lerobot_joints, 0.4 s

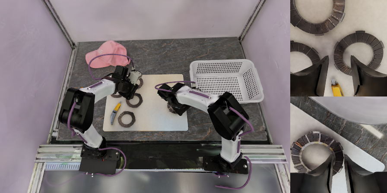R joints 47 112 75 -60 30 100, 260 -93 30, 31 -39 -87, -77 -64 2, 20. L joints -14 96 53 -20 10 19, 333 203 28, 38 -27 -88, -57 -82 1, 40. Camera -133 5 945, 44 10 -89, 11 -99 -6
{"right_j1.pos": 47.2, "right_j2.pos": 112.1, "right_j3.pos": 75.2, "right_j4.pos": -59.8, "right_j5.pos": 30.2, "right_j6.pos": 100.1, "right_grip.pos": 24, "left_j1.pos": -14.1, "left_j2.pos": 96.5, "left_j3.pos": 53.0, "left_j4.pos": -20.1, "left_j5.pos": 9.7, "left_j6.pos": 18.6, "left_grip.pos": 48}

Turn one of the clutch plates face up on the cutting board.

{"right_j1.pos": 47.1, "right_j2.pos": 112.4, "right_j3.pos": 74.1, "right_j4.pos": -57.4, "right_j5.pos": 30.5, "right_j6.pos": 99.9, "right_grip.pos": 0, "left_j1.pos": -14.0, "left_j2.pos": 97.2, "left_j3.pos": 51.4, "left_j4.pos": -17.0, "left_j5.pos": 9.9, "left_j6.pos": 18.8, "left_grip.pos": 48}
